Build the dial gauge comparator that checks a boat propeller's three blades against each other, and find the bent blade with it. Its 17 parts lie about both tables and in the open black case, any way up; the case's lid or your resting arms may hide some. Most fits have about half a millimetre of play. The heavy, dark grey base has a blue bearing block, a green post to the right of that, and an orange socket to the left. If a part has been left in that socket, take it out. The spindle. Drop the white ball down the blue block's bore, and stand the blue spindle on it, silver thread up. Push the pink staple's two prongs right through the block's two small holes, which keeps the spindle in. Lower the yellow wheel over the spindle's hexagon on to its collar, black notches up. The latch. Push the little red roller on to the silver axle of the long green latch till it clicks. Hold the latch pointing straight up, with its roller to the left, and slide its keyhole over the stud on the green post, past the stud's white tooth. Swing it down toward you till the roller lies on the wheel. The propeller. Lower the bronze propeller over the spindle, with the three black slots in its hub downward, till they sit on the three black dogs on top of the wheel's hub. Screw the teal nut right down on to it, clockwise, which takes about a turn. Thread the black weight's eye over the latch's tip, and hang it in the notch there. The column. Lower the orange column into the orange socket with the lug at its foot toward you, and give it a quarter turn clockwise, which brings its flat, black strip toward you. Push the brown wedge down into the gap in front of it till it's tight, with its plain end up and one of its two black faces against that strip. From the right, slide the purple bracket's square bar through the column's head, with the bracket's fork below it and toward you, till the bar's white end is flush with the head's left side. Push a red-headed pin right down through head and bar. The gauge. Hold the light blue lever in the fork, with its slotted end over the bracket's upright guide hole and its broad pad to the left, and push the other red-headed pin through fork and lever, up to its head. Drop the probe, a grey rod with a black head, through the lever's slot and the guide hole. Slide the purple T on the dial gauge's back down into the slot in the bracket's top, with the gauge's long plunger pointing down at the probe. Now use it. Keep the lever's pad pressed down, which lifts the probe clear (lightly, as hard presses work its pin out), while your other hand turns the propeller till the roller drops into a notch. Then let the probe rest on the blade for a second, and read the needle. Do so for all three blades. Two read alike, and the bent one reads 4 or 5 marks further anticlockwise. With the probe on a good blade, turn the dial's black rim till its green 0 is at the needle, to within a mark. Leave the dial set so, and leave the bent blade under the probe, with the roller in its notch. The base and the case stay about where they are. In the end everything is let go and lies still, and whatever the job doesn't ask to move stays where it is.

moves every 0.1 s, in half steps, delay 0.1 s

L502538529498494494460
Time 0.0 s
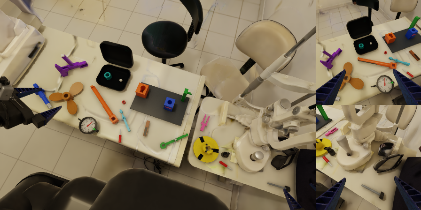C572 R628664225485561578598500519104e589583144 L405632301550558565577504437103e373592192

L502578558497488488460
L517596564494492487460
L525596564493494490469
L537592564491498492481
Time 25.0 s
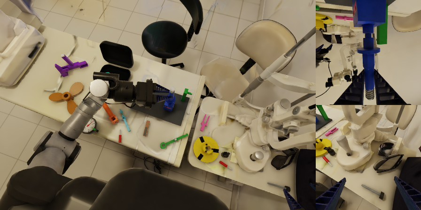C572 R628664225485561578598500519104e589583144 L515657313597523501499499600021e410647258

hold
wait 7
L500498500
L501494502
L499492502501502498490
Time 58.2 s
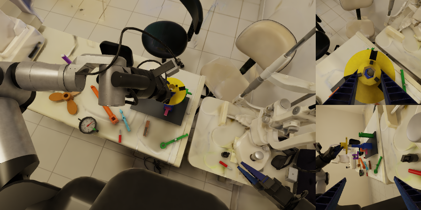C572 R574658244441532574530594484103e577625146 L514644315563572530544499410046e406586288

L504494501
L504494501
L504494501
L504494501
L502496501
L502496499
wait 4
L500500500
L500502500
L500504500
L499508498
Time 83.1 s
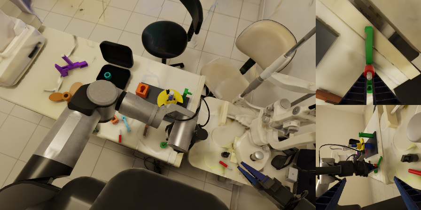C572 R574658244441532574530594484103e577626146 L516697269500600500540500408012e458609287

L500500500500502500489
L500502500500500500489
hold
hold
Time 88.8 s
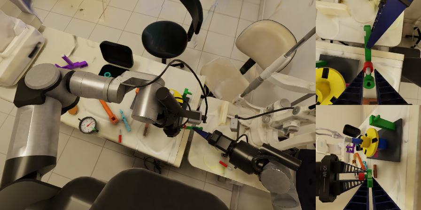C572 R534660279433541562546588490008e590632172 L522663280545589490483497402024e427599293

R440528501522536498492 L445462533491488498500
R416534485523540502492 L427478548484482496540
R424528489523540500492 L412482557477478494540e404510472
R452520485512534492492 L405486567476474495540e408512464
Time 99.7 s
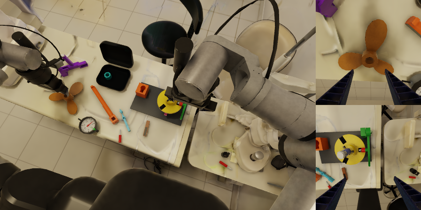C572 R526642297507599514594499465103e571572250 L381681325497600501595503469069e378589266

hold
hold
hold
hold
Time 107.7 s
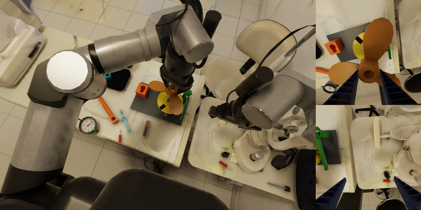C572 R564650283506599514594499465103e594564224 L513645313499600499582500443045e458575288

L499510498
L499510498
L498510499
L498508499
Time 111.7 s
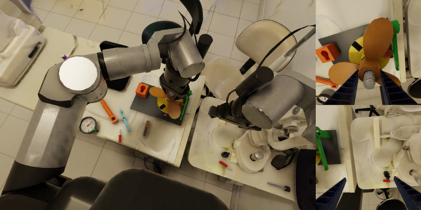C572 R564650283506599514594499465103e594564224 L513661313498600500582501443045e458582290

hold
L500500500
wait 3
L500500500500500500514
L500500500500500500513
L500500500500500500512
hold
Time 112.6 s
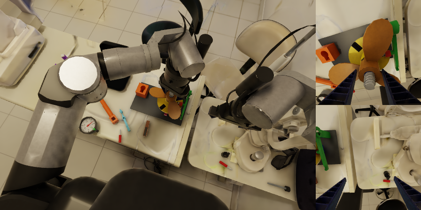C572 R564650283506599514594499465103e594564224 L513661313498600500582501443056e458582290

hold
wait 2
L498464501
L498430501
L486416515504488499500
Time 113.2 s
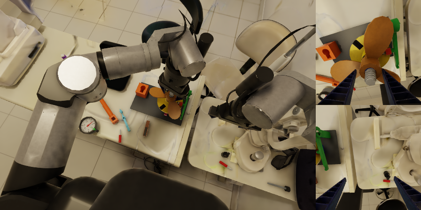C572 R564650283506599514594499465103e594564224 L512657313497600500582502443057e457581290

L465428523506476498500
L441436534506466500500
L430438537508460500500
L422454541509456502500
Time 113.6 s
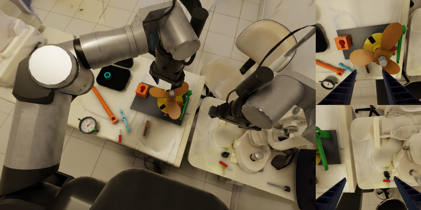C572 R564650283506599514594499465103e594564224 L503643318497600503592504461057e449573290

L421472542509456502500
L419488542509456502500
L417496543509456502500
L419510542509456502500
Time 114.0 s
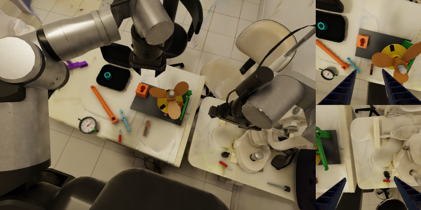C572 R564650283506599514594499465103e594564224 L487638327494599508600506493057e437569291

L419518542509454502500
L418528540509454502500
L419536542509456502500
L416546541507456502500
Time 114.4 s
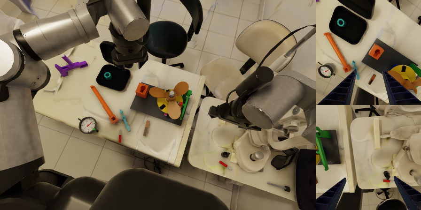C572 R564650283506599514594499465103e594564224 L470642336490599512596507527057e427570291

L416552541509454502500
L416562541509454502500
L420568540506456500500
L424576539506458500500
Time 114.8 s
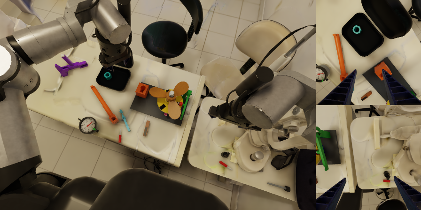C572 R564650283506599514594499465103e594564224 L454653345484598514582505556057e420574291

L427580536507460502500
L437580529505466503500e489554505
L447578526504472501500e495558506
L463568517504478499500
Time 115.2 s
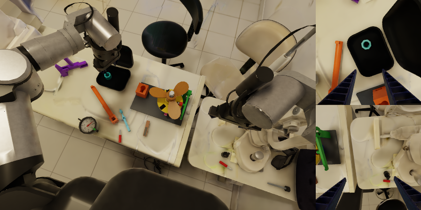C572 R564650283506599514594499465103e594564224 L440669352479597514565503576057e418583292

L469556515504482501500
L479542512502488499500
L480532510502490499500
L486526508502492499500
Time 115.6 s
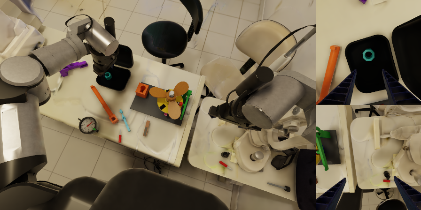C572 R564650283506599514594499465103e594564224 L434680355478596514556501583057e418590293

L487524506500492500500
L491514505
L496504501
L502500499
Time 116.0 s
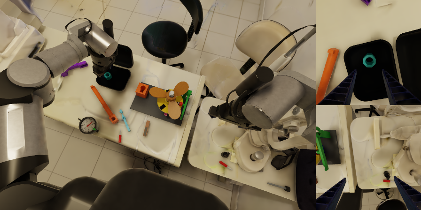C572 R564650283506599514594499465103e594564224 L432683356477596513552501585057e419593293

hold
hold
hold
L495524504502502499500
L492548507502504499500
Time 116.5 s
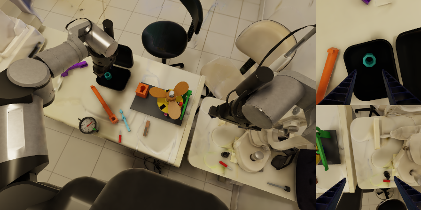C572 R564650283506599514594499465103e594564224 L432684356477596514552500585057e420593293

L488554503
L490542503498504501500
L491530505
L495526504
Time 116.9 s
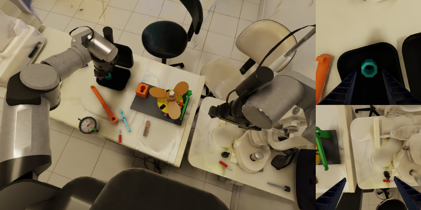C572 R564650283506599514594499465103e594564224 L430693357478596514555500584057e421599293

L499514502500500500460
L500506500500500500460
L502500499500500500460
L502502499500500500468
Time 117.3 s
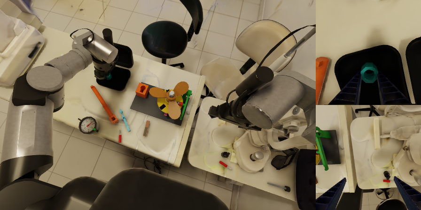C572 R564650283506599514594499465103e594564224 L429696357478596514554500584033e423601293

L502500499500500500468
L502500499500500500468
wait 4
L501468498
L503434497
L509428489502504499490
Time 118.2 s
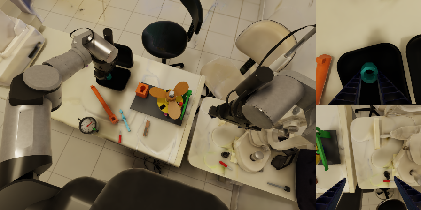C572 R564650283506599514594499465103e594564224 L430692356477597513554501584033e421598293

L517446472
L532464439500510500490
L543470419500514500490
L551484404498516501490
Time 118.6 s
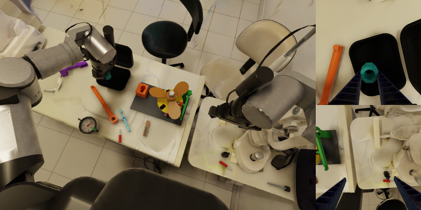C572 R564650283506599514594499465103e594564224 L434682348478596515557500582033e412589291

L549494404500516500490
L547508405500516500490e476502490
L546516407500516500490e486514494
L540530422498512501490
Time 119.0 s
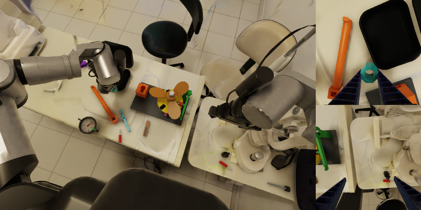C572 R564650283506599514594499465103e594564224 L444682329480596518565499576033e406585289

L528536440498508501490
L515542464
L507544481
L500540494
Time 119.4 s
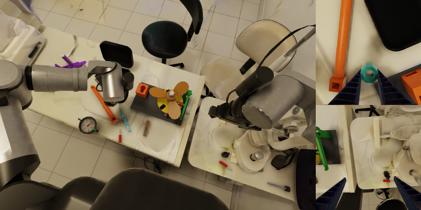C572 R564650283506599514594499465103e594564224 L450689319481596518569500573033e407589289

L498536499
L496528501
L496522501
L499512502e498516499
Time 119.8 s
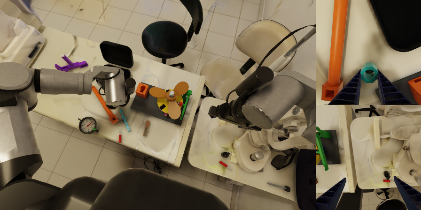C572 R564650283506599514594499465103e594564224 L450695318481596518569500573033e409593290

L499506502e495512497
hold
hold
hold
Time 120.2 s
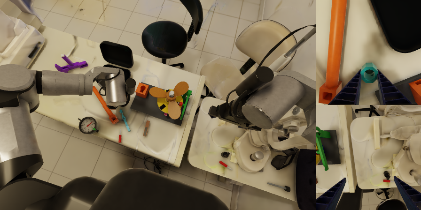C572 R564650283506599514594499465103e594564224 L450696319481596518568500573033e408594289

L498500501500502500514
L498500501500502500513
L498500499500500500512
hold
hold
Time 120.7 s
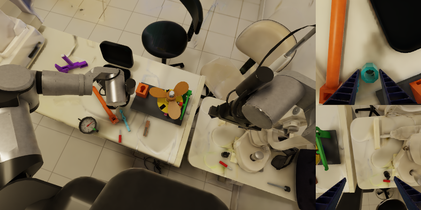C572 R564650283506599514594499465103e594564224 L450697319481596518569500573045e408594289

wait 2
L507464494
L515430487502498499500
L517442495503492497500
L510474497501488498500
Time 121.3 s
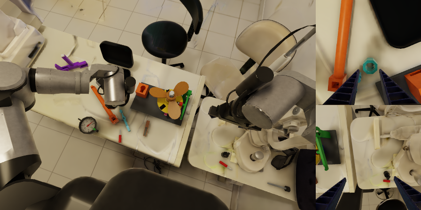C572 R564650283506599514594499465103e594564224 L451689317480596518567500574045e407591289

L500492500499472496500
L501494504500460492500
L499496504502456491500e488514495
L498498501500454492500e486516494
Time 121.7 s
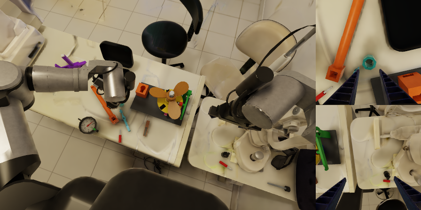C572 R564650283506599514594499465103e594564224 L451687317481597514549497587045e407590289

L498498501499454490500
L497496503499454490500
L499498502500456492500
L499498504500456492500
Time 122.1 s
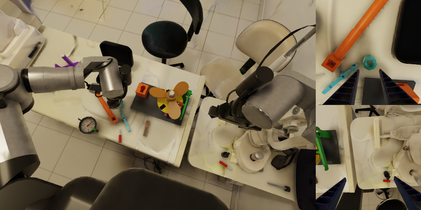C572 R564650283506599514594499465103e594564224 L451686317484598508518495598045e404592288

L499498502500454492500
L499498502502454491500
L501498502501456489500e483512490
L500498500499456490500e483514490
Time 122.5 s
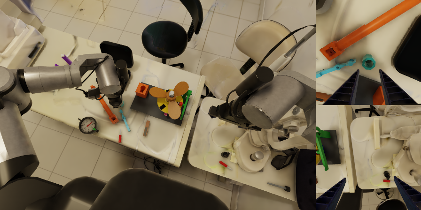C572 R564650283506599514594499465103e594564224 L451686318488599504484494599045e402592287

L498498501500454492500
L498496501500456492500
L498496501500458492500
L501498502500458492500
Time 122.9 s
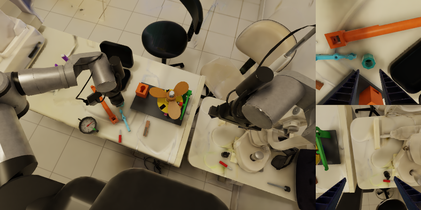C572 R564650283506599514594499465103e594564224 L450686318493600501453496588045e399593285

L502498499500466492500
L500498500498474494500
L500498500499480496512
L501498502501482496512e492510494
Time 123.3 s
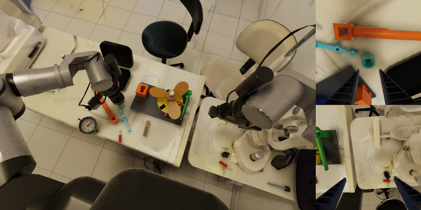C572 R564650283506599514594499465103e594564224 L450685318498600499433499575047e397593284

L500500500501490496508e492510494
hold
hold
hold
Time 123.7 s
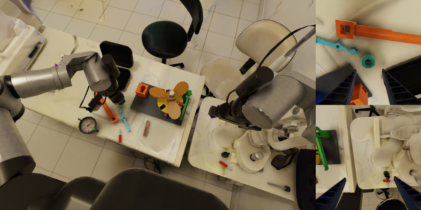C572 R564650283506599514594499465103e594564224 L450686318500600500429500570057e396595283

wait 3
L502524499
L504550499498498501500
L503554495
L499542498
L500532500
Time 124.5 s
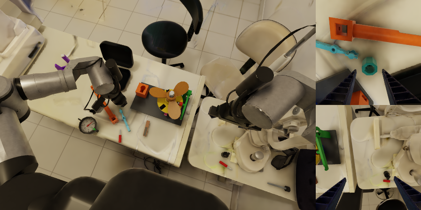C572 R564650283506599514594499465103e594564224 L451693318500600499429501570057e397598284

L499530498
L500518500500500500460
L498506501500500500460
L500500500500500500460
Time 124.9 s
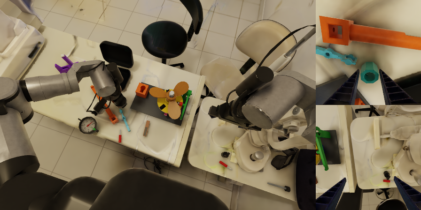C572 R564650283506599514594499465103e594564224 L451698318500600499428501570039e398601284

L500502500500500500468
L500502500500500500468
L500500500500500500468
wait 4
R459476502500484500464
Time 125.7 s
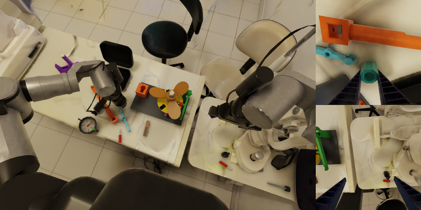C572 R564650283506599514594499465103e594564225 L451698318500600499428501570033e398601284

R417452501501466498464
R391438505503458497477
R394438502501458498494
R397438503501458498500e458498548
